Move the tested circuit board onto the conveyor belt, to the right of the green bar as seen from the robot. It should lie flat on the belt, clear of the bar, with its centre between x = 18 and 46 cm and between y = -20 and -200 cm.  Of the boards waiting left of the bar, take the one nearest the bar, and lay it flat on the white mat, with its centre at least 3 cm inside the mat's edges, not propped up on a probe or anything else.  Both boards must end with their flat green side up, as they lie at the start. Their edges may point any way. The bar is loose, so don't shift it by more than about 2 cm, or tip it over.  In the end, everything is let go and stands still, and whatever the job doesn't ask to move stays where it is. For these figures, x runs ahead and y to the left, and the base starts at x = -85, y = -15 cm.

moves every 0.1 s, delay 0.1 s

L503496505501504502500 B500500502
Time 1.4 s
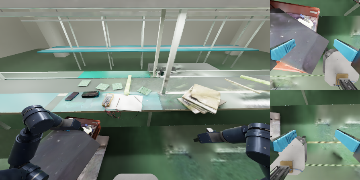C537 R609644315498595530600501503092e643623264 L398647331502597526600497502091e378625273 E500537

R497500500 L504492510502508504500
R496500500 L508488518505514507500
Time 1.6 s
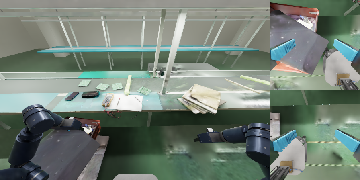C537 R609644315498595530600501503092e643623264 L400645333502596527600498498091e378624274 E500537

R497501500 L511485524508520510500e479479517
R498501500 L513484527510524512500e474476516
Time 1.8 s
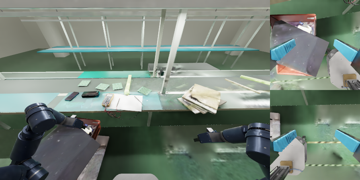C537 R610644315498595530600501503092e643623264 L402642337500595532599504485091e376621278 E500537

L513486527510526513500
L512487527510526513500
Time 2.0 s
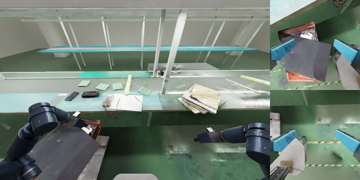C537 R610644315498595530600501503092e643623264 L406639343499592539593515467091e371616281 E500537

L512488526510527514500
L512490525510527514500
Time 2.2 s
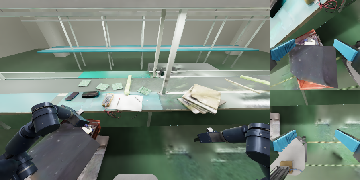C537 R610644315498595530600501503092e643623264 L409635349499588547582527449091e369613283 E500537

L511491525510526513500
L511491525511526513500
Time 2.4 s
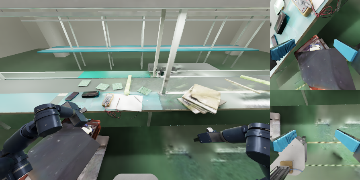C537 R609644315498595530600501503092e643623264 L413633355501584554566540436091e365610284 E500537

L512492525511526513500
L512493526510526513500
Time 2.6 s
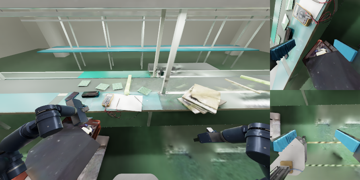C537 R609644315498595530600501503092e643623264 L415631359504581559552549430091e363607284 E500537

L513493527510527513500
L514493529510526513500
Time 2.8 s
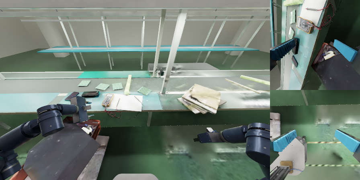C537 R609644315498595530600501503092e643623264 L420628366511575565526561425091e359603284 E500537

L515493531510526513500
L515495530509523511500
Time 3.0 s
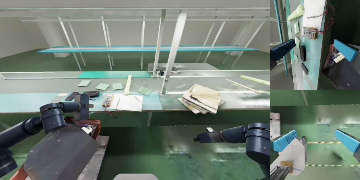C537 R609644315498595530600501503092e643623264 L423627371516572568509567427091e357601285 E500537

L514496529507519509500e503494507
L511498524504511506500e511501509
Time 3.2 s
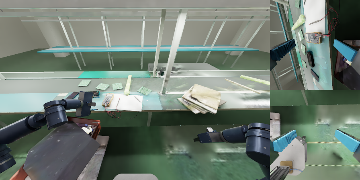C537 R609644315498595530600501503092e643623264 L427625378523568569489573432091e355597286 E500537

L508500519501503501500
L503501510
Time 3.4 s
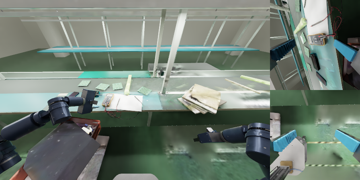C537 R609644315498595530600501503092e643623264 L430624384526567569479574436091e358597289 E500537

L498502502
L497503500
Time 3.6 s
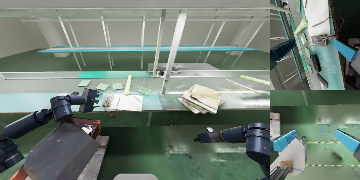C537 R609644315498595530600501503092e643623264 L431624385527567569479574436091e359597290 E500537

L497503501
L496503501
L496503501
L498502501
hold
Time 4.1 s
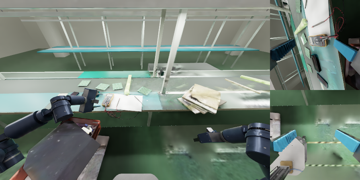C537 R609644315498595530600501503092e643623264 L431624385527567569479574436091e359597290 E500537

B504498497
B509495494
B513493491
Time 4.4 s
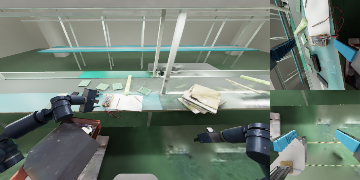C537 R609644315498595530600501503092e643623264 L431624386527567569479574436091e359597290 E500537

B516491490
B518490488
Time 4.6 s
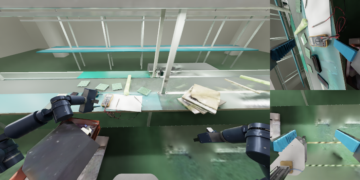C537 R610644316498595530600501503092e643623264 L431624386527567569478574436091e360597291 E500537

B518490487
B518490487
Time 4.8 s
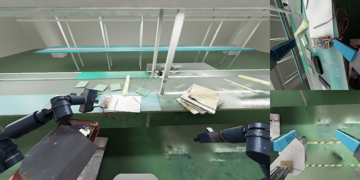C538 R607648311499595530600501501092e640628260 L429629384528567569478574437091e356601290 E500537

B518490487
B518490487
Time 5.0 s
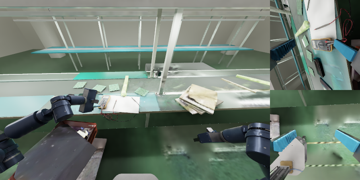C537 R605648311499595530600501502092e638628259 L427629383527567569478574437091e354602288 E500537

B518490487
B518490487
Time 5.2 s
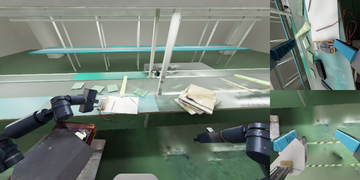C537 R605646311499595530600501501092e638625259 L428627384528567569477574437091e355599289 E500537

B518490487
B518490487
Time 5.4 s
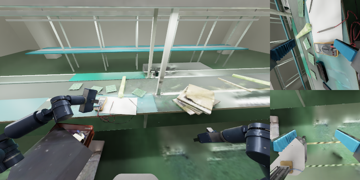C537 R604647312499595530600501502092e637626260 L427627384527567569478574437091e354600289 E500537

B518490487
B518490487
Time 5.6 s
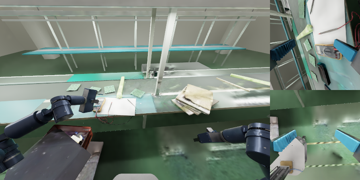C537 R605643309499595530600501501092e638622257 L428623382528567569478574437091e355596287 E500537

B518490487
B518490487
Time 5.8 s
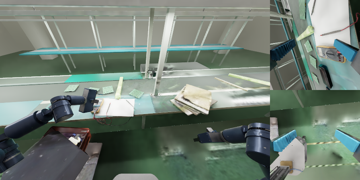C538 R603647309499595530600501501092e636626257 L426628383528567569477574437091e352600288 E500537

B518490487
B518490487
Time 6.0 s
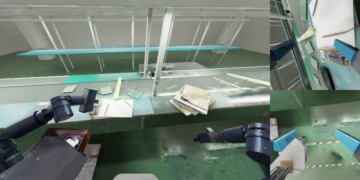C537 R607646310499595530600501502092e640625258 L429626383528567569478574437091e357599288 E500537

B518490488
B518490488
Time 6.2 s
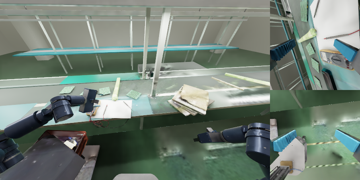C537 R608645310498595530600501502092e641625259 L430626382527567569478574437091e357599287 E500537

B518490488
B518490487
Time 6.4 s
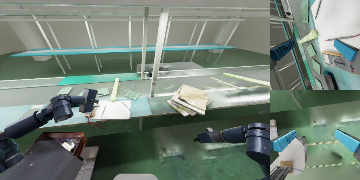C537 R605645310499595530600501502092e638624258 L427626382527567569478574437091e355598287 E500537

B519490487
B519490487
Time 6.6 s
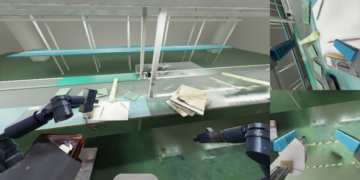C538 R605646309499595530600501502092e638625257 L427627381527567569478574437091e355599286 E500537

B519490487
B518490487
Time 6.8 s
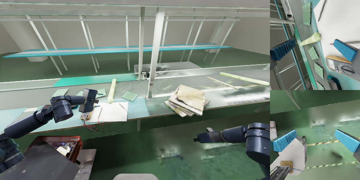C538 R605647308499595530600501501092e638627256 L428628381528567569478574437091e355601286 E500537

B518490487
B518490487
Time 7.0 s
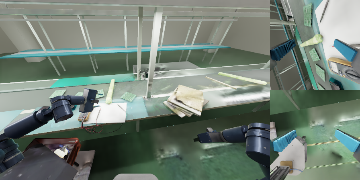C537 R603647310499595530600501500092e635626257 L426628384528567568477574437091e352600290 E500537

B518490487
B518490487
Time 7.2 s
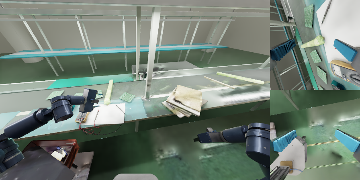C538 R605646309499595530600501501092e637626257 L427627383528567569477574437091e354599288 E500537

B518490487
B518490487
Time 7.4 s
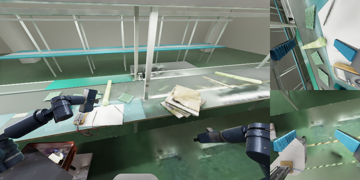C537 R606642311499595530600501502092e639621259 L429623384527567569478574437091e356595289 E500537

B518490487
B519490487
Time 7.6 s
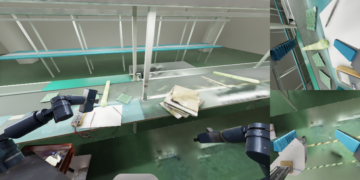C538 R609645314498595530600501502092e642624262 L431626386527567569478574437091e358598291 E500537

B519490487
B519490487
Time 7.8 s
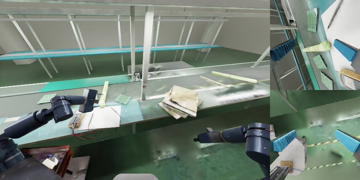C537 R604645311498595530600501502092e637624260 L426626383527567569478574437091e353598288 E500537

B518490487
B518490487
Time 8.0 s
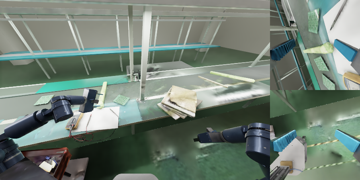C537 R602646311499595530600501502092e635625259 L424627384527567569478574437091e351599289 E500537

B518490487
B518490487
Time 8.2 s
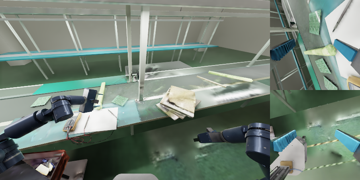C537 R608646310498595530600501502092e641625259 L430627383527567569478574437091e357599288 E500537

B519490488
B519490488
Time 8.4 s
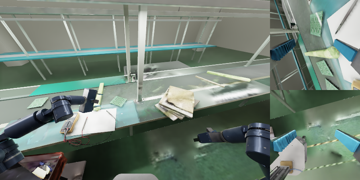C538 R606648310498595530600501502092e640627258 L428629382527567569478574437091e356601286 E500537

B514493491
B510495494
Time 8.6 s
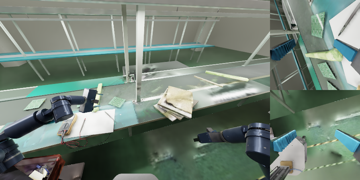C537 R607647310498595530600501502092e640626258 L429627382527567569478574437091e356600287 E500537

B505497496
hold
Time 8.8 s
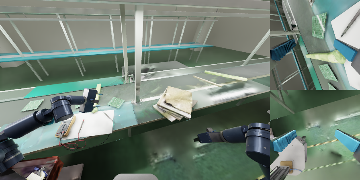C537 R606646309498595530600501502092e639625257 L428626380527567569478574436091e356599285 E500537

hold
hold
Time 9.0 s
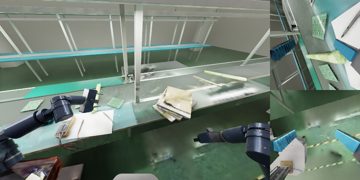C537 R606646309498595530600501502092e639625257 L428626380527567569478574436091e356599285 E500537

hold
L502508502
L504517504
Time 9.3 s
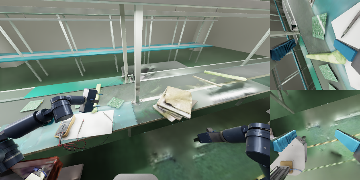C537 R606646309498595530600501502092e639625257 L428626380527567569478574436091e356599285 E500537

L513531512500501501500
L520542520
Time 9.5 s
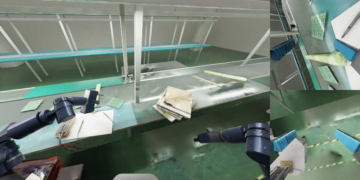C537 R606646309498595530600501502092e639625257 L429632382527567569478574437091e358601285 E500537

L526541524500502500500e535524505
L529537528e540520508
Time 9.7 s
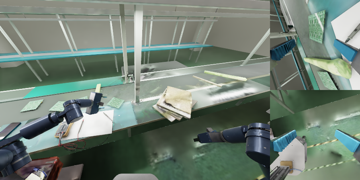C537 R606646309498595530600501502092e639625257 L434641387527568569476574437091e364605286 E500537

L523527523
L515517517500501500500
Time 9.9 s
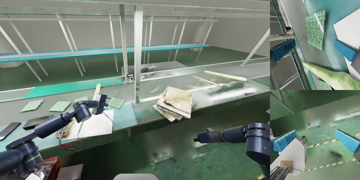C537 R606646309498595530600501502092e639625257 L440650393528568568476573436091e372609288 E500537

L508508513
L505502510
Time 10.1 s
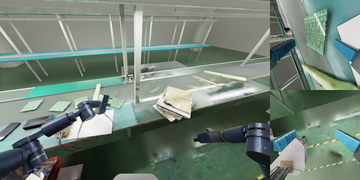C537 R606646309498595530600501502092e639625257 L441653396527568568475573437091e376609289 E500537

L504499507e510502502
L503499505e508504500
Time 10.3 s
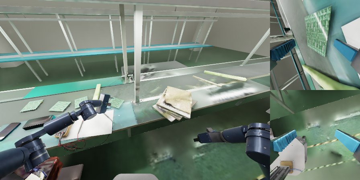C537 R606646309498595530600501502092e639625257 L442652399528568568475574437091e377609290 E500537

L502500503
L501500502
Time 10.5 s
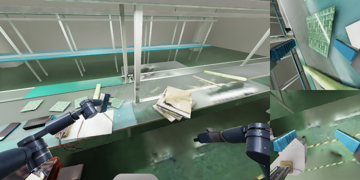C537 R606646309498595530600501502092e639625257 L443652400528567568475574437091e379610291 E500537

hold
hold
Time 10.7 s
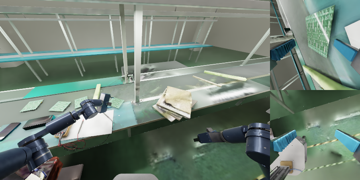C537 R606646309498595530600501502092e639625257 L443653400528568568475573437091e379610291 E500537

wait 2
L502505502
L503510505
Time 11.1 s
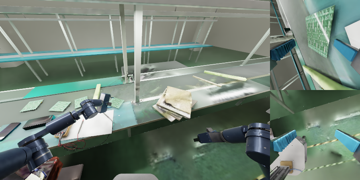C537 R606646309498595530600501502092e639625257 L443653400528568568475573437091e379610291 E500537

L503509505
L503507504
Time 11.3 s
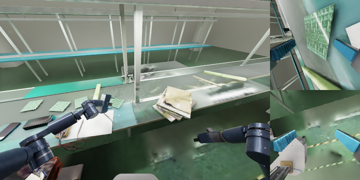C537 R606646309498595530600501502092e639625257 L444656401528568568475573437091e381610291 E500537

L503504505
L503501506
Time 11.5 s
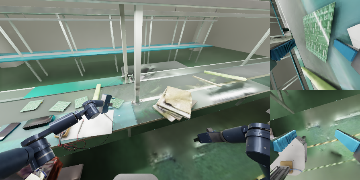C537 R606646309498595530600501502092e639625257 L444657402528568568475573437091e382610291 E500537

L503499507
L503500506
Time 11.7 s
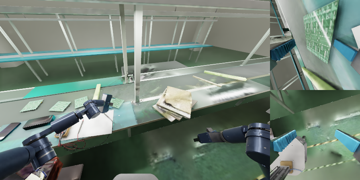C537 R606646309498595530600501502092e639625257 L445657403528568568475573437091e383610292 E500537

L502500504
L501499503
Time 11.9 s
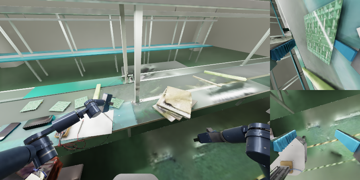C537 R606646309498595530600501502092e639625257 L445657404528568568475573437091e384609293 E500537

L501499502
hold
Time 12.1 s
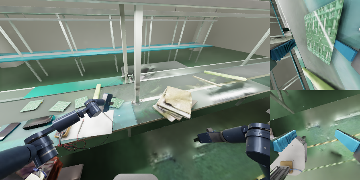C537 R606646309498595530600501502092e639625257 L446657405528568568475573437091e385608293 E500537

hold
hold
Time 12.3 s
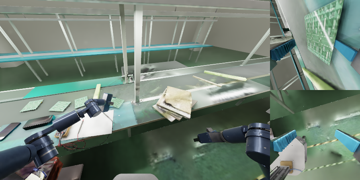C537 R606646309498595530600501502092e639625257 L446657405528568568475573437091e385608293 E500537

L500495501506500497500
L500490502511500495500
